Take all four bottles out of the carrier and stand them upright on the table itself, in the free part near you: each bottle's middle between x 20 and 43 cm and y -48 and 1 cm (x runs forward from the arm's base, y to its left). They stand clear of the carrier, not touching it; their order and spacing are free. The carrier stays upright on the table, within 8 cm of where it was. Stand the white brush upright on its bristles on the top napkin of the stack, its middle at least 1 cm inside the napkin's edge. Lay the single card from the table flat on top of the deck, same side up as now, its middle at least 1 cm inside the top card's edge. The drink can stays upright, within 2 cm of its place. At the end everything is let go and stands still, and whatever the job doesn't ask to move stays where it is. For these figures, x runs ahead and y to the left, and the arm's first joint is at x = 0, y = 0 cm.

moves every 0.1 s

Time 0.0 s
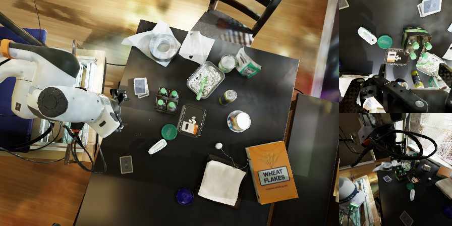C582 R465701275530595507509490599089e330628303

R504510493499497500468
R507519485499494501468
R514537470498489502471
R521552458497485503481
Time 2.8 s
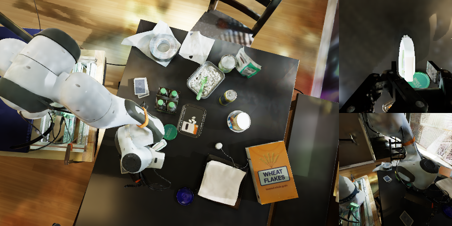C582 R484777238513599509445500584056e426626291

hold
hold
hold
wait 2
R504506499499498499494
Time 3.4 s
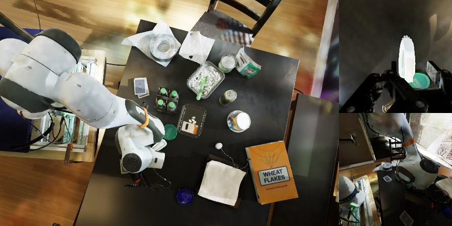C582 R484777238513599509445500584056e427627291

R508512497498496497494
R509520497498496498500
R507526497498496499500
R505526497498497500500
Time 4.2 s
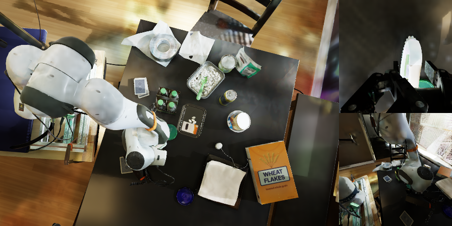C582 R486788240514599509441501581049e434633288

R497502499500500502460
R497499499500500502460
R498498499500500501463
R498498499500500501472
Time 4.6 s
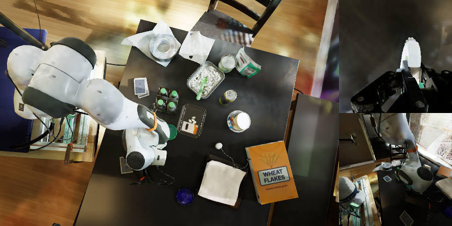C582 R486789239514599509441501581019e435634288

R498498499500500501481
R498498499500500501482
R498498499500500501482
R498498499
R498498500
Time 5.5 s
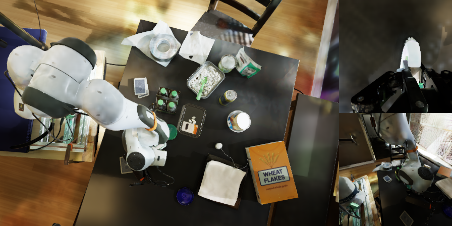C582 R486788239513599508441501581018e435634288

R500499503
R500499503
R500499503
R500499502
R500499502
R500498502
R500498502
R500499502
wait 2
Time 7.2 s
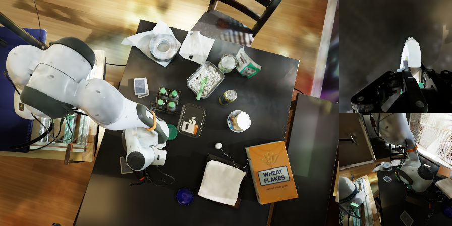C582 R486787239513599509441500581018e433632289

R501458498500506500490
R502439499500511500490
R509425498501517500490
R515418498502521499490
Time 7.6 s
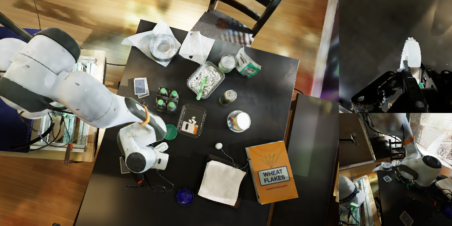C582 R488771237513599506450501587018e424625291

R529423492502524499490
R539431486502525499490
R554448476501525500490
R565463467500525501490
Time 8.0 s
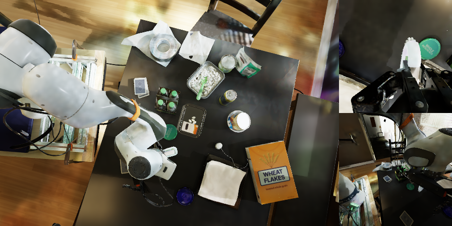C582 R500750234518598506474499597018e415620292

R574481460499525502490
R579496455498525504490
R584508452498525505490
R588515452498525505490
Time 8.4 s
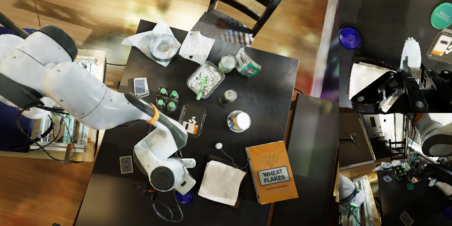C582 R519742224519598502500498600018e426627292

R590520452498525504490
R592522453499525503490
R592527455499525503490
R592532456499524502490
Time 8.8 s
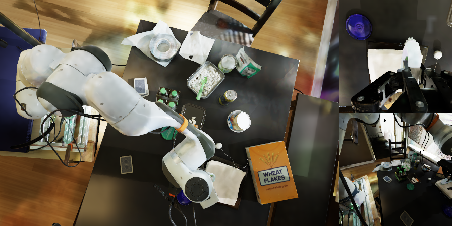C582 R541744212516599497528499596018e443644288

R581545463499522502490
R573553470499519501490
R559551483499511499490
R546546494499505499490
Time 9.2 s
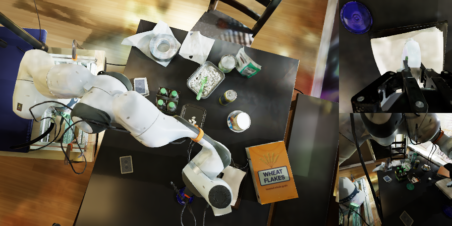C582 R556757202513599493547500588018e453665278

R531533502
R521521505
R516512505
R513508505
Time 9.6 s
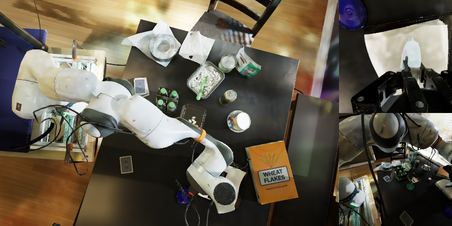C582 R559762202513599492548501588018e455673276

R511507505
R510509505
R510509504
R510505503
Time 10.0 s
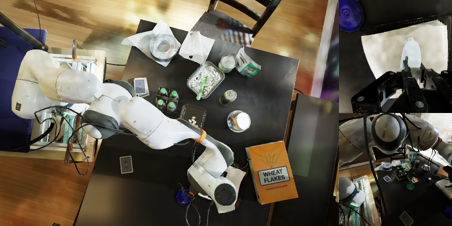C582 R560764203512599493548500588018e456675275

R509499502
R506495501
R503493500
R500495499
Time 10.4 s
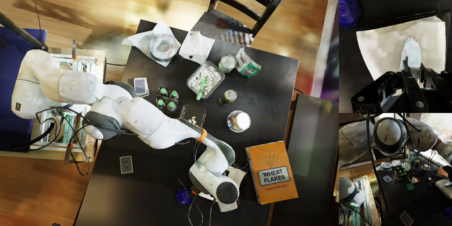C582 R563764203513599493547500588018e456677274

R498497499
R497499500
R498500501
R498500501
R498500501
R498500501
R498500501
R498500501
R498500501
R498499501
R499499501
R499499501
R499498502
R499501501
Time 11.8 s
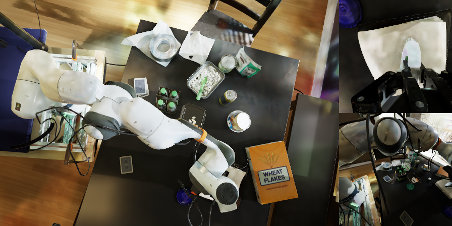C582 R562764203513599493547500588018e456677274

R500504501
R500507500
R501510500
R502511499
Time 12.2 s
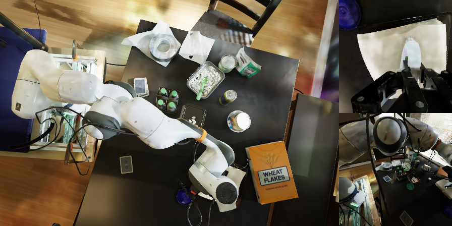C582 R561765203512599494548500588018e456677275

R503513499
R504514498
R505516498
R506516498
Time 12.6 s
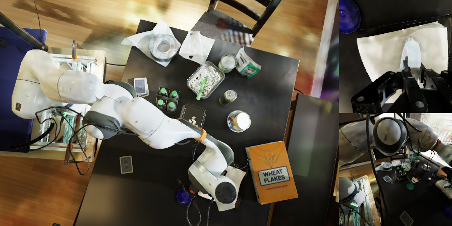C582 R560767204511599494548500588018e456677275

R507517497498499497490
R507517497498499497490
R507518497
R506520498
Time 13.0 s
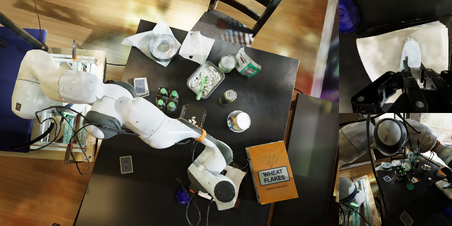C582 R561769204512599493548500588018e456677275

R500500500500500500490
hold
hold
hold
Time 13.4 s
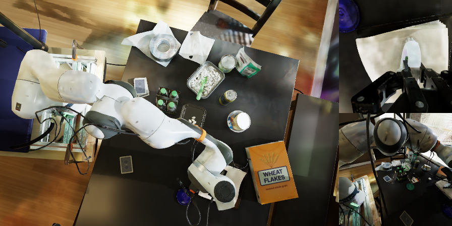C582 R561768204513599493548500588018e456677275

R499502500
R499502500
R499502500500500500540
R500502500500500500540
R500502500500500500540
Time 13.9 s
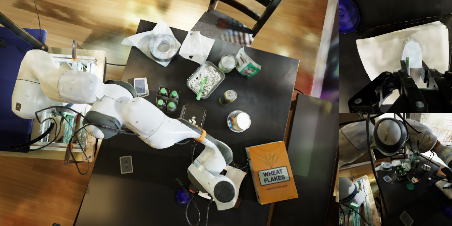C582 R560769204512599493548500588032e456677275

R501501500500500500540
R501488500500500500540
R501476499500500500535
R498464500500501500526
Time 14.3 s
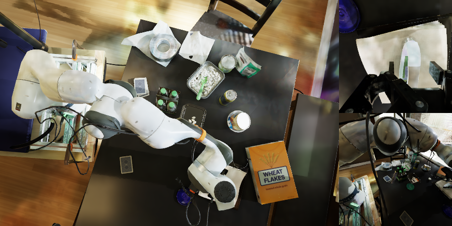C582 R561766204513599494548500588068e456675275

R494456500500502500518
R471460503500506501509
R448468506501510502500
R425478511502514503500
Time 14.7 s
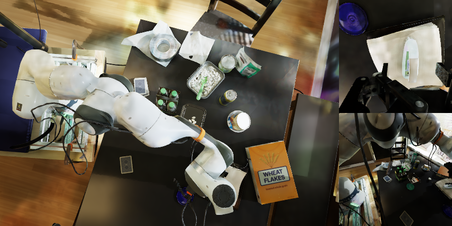C582 R554755203512599494553499585081e453664279

R412485515502516502500
R403490519502517502500
R399493521502518501500
R399494522502518501500
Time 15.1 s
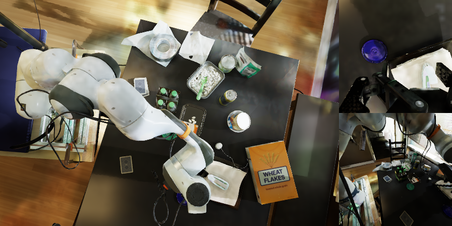C582 R529753205507600494567500574081e445645288

R400495522502518500500
R402495521502518500500
R404494520502517499500
R406496519502517499500
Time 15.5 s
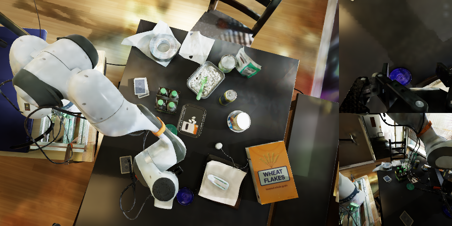C582 R500753209503600495579501561081e432631293

R409498519502518498500
R412505518502518497500
R415511518502518497500
R421523516502518497500
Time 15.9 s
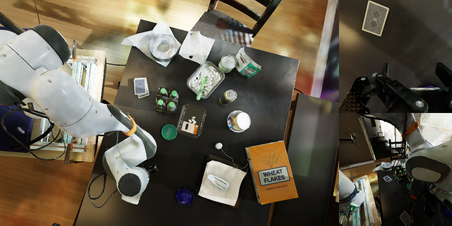C582 R472757213500600497589502546081e418621292

R426533514502518497500
R438547509501518498500
R447558504500518499500
R462569496499517500500
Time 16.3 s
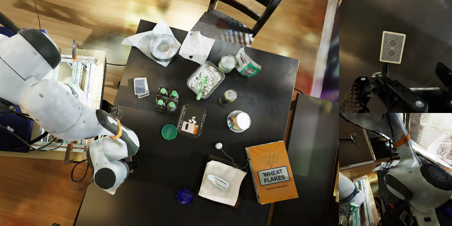C582 R454771221502600502596497529081e415621288

R470578489498516502500
R480573483497513504500
R488566481497509504500
R496551479497505503500
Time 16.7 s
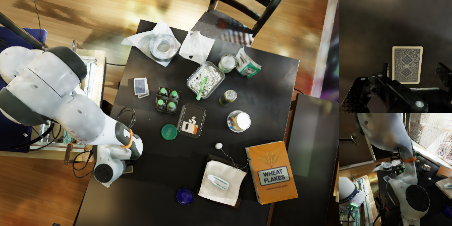C582 R447790223500600503599499516081e428630282

R501540478496502502500
R502525477496501501500
R502515478496501500500
R501508479496501499500
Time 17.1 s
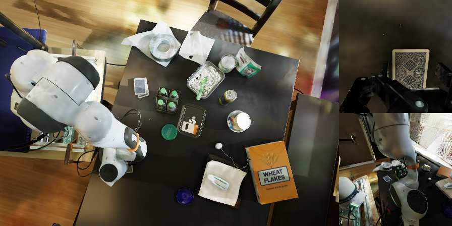C582 R447797222499600503599501515081e434636278

R501504481496501499500
R500503481496501499500
R499503482497501499500
R499504485
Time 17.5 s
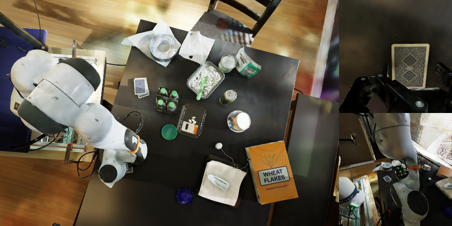C582 R447797219500600502599500514081e435637277

R498504490
R499503494
R500502499
hold
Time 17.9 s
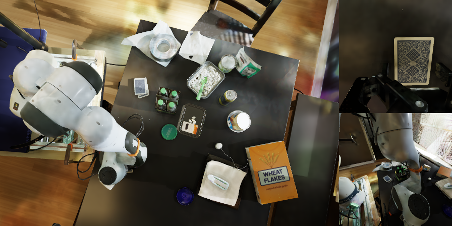C582 R447798217500600501599500514081e435638276

R501499502
R501498501
R500498501
R500498501
R500498501
R500498501
R500498501
R500498501
R500498501
R500498501
R500498501
R500498501
R500498501
hold
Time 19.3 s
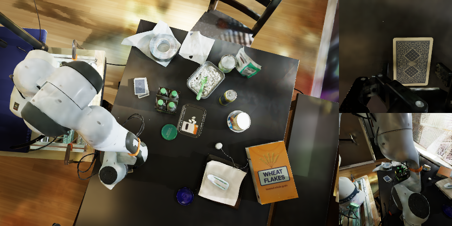C582 R447798217500600500599500514081e436638276

hold
hold
R499499501
R499500502
R499500502
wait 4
R501502500
R502505500
R502507500
R502508500
R502510500
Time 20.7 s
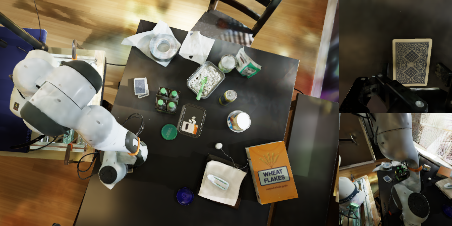C582 R448798218500600501599500514081e435638276

R501511499
R500513498
R499514497
R499515495
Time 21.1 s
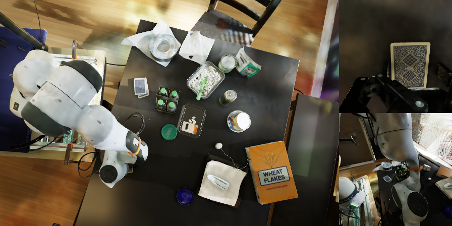C582 R448799219500600501599499513081e436638276

R499516494
R500516492
R500516491
R501516490
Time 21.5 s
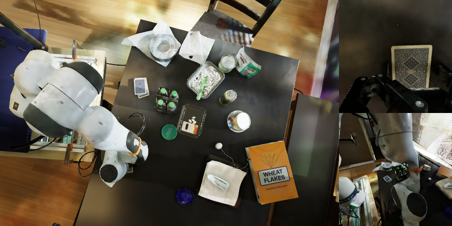C582 R447800220500600502599500513082e436639276

R501516490
R501517491
R500500500500500500500
hold
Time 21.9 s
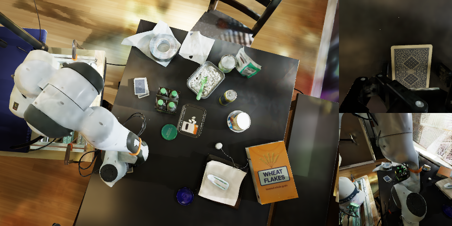C582 R448800219500600501599499512082e436639275

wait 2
R500500500500499501493
R500501500500497502493
R500502500500497502487
R501504501500498502493
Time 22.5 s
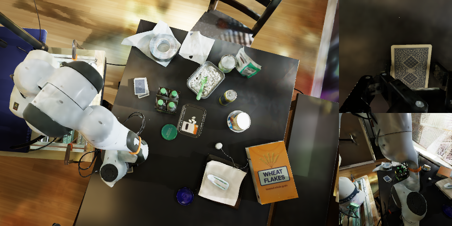C582 R448800219500600501599500514070e436639276

R499505500500499502483
R497507500501499502488
R495507499501500502491
R495507499501500502494
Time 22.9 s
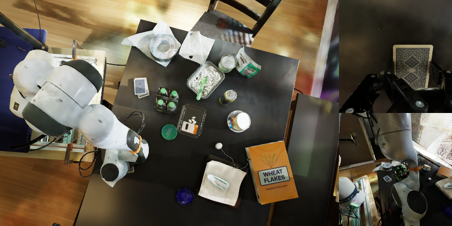C582 R449799220500600501599500514062e436638277

R496507499501500502494
R495507499500500502494
R500500500500500500490
hold
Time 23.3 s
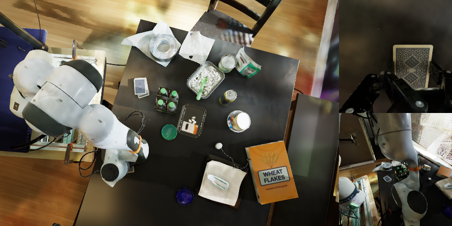C582 R449799220500600501599500514062e436638277

hold
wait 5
R500490500
R500479500
R501457505
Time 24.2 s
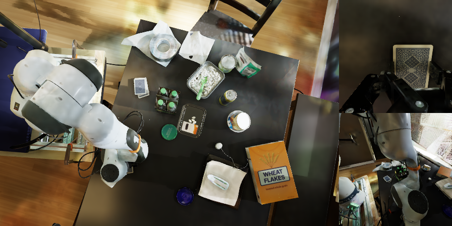C582 R448797219498600500599502515062e434636279

R504438511
R508427531501501497490
R511424550502502496490
R513437573503502495490
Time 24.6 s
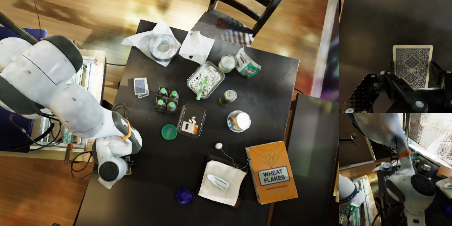C582 R448778221495600496599506514062e422625288

R515452590504502494490
R516470602505502493490
R517480607506502492490e384481454
R520485611505503492490e405489461
